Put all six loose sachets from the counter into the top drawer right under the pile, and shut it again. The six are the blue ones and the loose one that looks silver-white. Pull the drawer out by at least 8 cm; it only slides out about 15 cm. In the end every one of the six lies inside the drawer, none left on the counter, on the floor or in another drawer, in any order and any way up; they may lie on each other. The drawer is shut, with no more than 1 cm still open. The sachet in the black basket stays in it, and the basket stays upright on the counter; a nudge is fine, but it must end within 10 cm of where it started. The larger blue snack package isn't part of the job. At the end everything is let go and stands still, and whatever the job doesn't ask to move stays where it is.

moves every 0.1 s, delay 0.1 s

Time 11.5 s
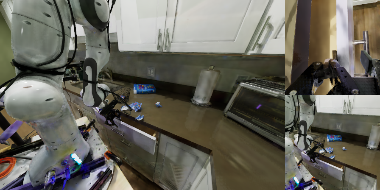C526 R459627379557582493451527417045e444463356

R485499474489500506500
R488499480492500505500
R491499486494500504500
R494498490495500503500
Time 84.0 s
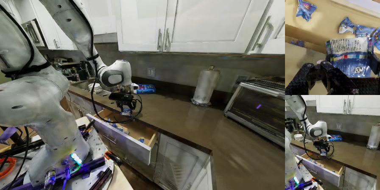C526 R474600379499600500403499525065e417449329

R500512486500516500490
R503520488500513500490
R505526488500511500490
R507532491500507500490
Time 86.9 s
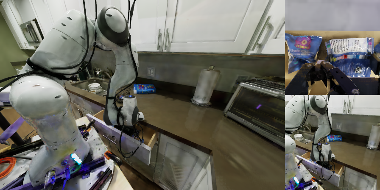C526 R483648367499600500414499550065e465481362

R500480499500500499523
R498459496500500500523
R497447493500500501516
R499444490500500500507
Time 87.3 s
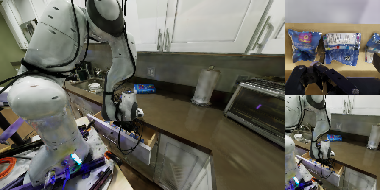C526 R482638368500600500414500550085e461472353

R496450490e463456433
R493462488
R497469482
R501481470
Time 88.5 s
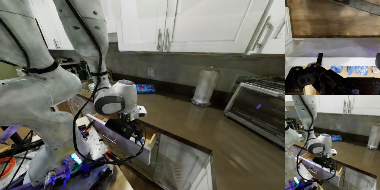C526 R484617338499600500414499550088e440451322

R501526490
R502535492e554527534
R504533497e549527537
R509527501e537523535
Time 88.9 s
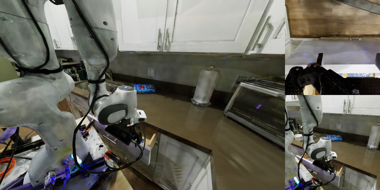C526 R484623337498600502414498551088e451455322

R512512505499500498500e517513520
R508500509
R506497510502499498500
R507499513502499499500
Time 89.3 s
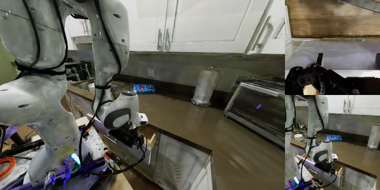C526 R487628338500600500414500551088e460461330

R512501522507500496500
R516502529511500494500
R519503534513499492500
R520503535512499493500
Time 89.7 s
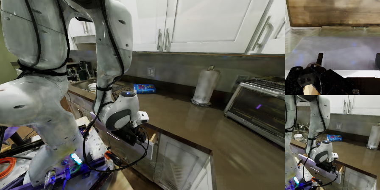C526 R492629347506599511414500551088e464464330

R520503535513500493500
R519503534513500493500
R516503529512500494500
R514502525509500495500
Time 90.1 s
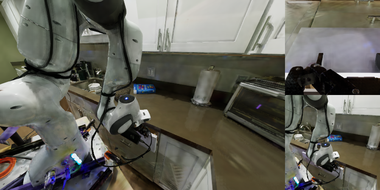C526 R499630360516595528414500550088e473471332

R509500516505500497500
R508500512503499498500
R506501512e504504496
R505502511
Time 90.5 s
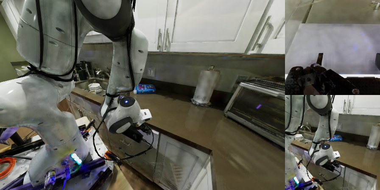C526 R503630366520592534414500550088e478475326

R506500512
R505500511
R505500511
R505501510
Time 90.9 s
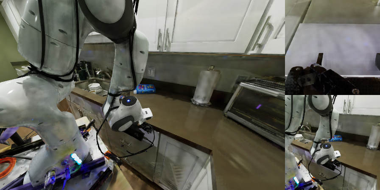C526 R505630369520592535413500550088e478476327

R505501510
R504501509
R504500508
R504499508
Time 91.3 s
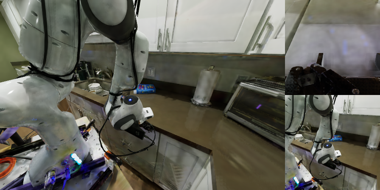C526 R506631371520592534414500550088e478476328

R504499509
R504499509e502502497
R504498509e502502497
R504498509
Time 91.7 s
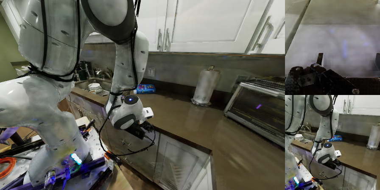C526 R506631371520592534414500551088e478476328

R504498509
R504498509
R504498509
R504498509
R504498509
R499490499
R493482490
R489467483498500501500
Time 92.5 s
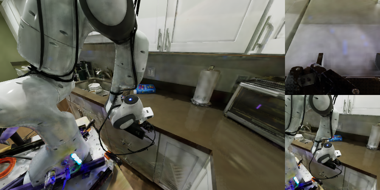C526 R506629371520592534413500550088e476474326

R487460481494501504500
R491455487490500506500
R493456488489500507500
R494459486489500507500
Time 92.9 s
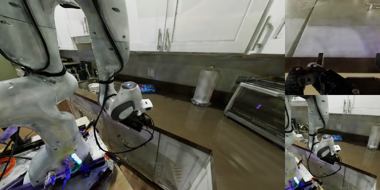C526 R502614365516595526414500550088e458459319

R493455487489500508500e448490414
R497458485488500505500e449491426
R507456482488500501500e447489441
R514458480489501497500e449489455
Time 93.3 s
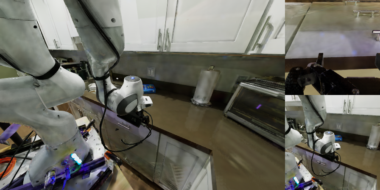C526 R497610366506597524413493549088e451456307

R515465480490501496500e457491466
R513473482492501496500e466493477
R509483487495501497500e478496487
R502494494
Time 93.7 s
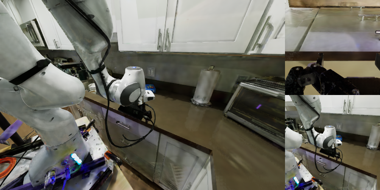C526 R500601361509598516414499550088e442454298

R497502500
hold
hold
hold
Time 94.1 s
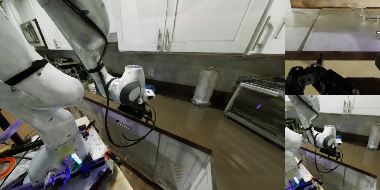C526 R500600361509598516414499550088e440453296

hold
hold
hold
hold
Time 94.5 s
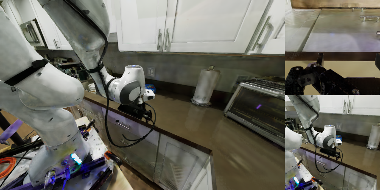C526 R500601361509598516414500550088e440453297

hold
hold
hold
hold
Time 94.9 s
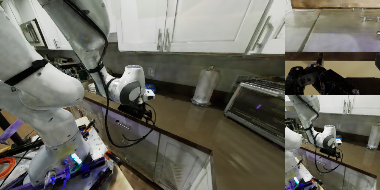C526 R500601361509598515414500550088e440453297

hold
hold
hold
hold
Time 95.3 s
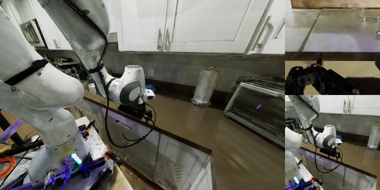C526 R500601361509598515414500550088e440453297

done
